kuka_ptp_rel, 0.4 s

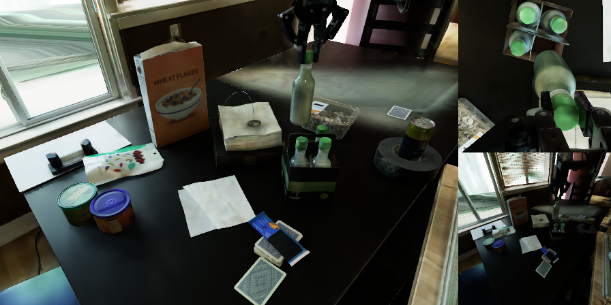R joints 4 -17 -12 -140 -5 122 37, 434 -67 335, -1 0 -100, 66 75 -1, 25. Camera 198 505 534, 50 -63 -59, -80 -60 -3

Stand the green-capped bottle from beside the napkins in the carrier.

PTP_REL {A1 0.16, A2 1.33, A3 0.07, A4 -2.41, A5 0.13, A6 3.74, A7 0.30}
GRIP(0.1)
